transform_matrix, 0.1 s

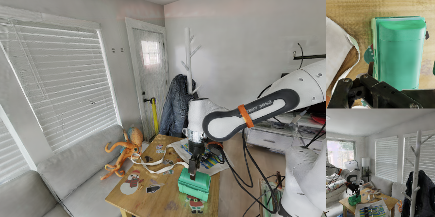R 394 137 101, -1 21 -98, -10 97 21, 87. Camera 242 572 604, 52 -78 -35, -85 -53 -9
matrix: -0.995 -0.096 -0.011 0.394 -0.096 0.973 0.212 0.137 -0.009 0.212 -0.977 0.101; gripper: 0.087

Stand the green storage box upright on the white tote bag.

matrix: -0.995 -0.097 -0.023 0.395 -0.100 0.973 0.208 0.135 0.002 0.209 -0.978 0.099
